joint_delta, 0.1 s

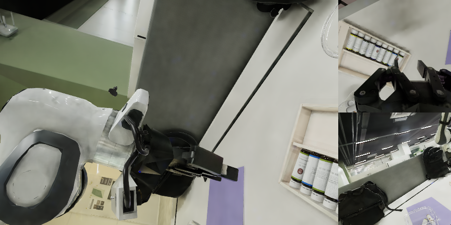R joints -1 3 -18 -142 12 141 -2, 441 -136 183, -2 12 -99, 46 88 10, 43. Camera 228 -420 350, 76 64 -13, 6 -27 -96

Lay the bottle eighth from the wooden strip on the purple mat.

R503567506505528575576490
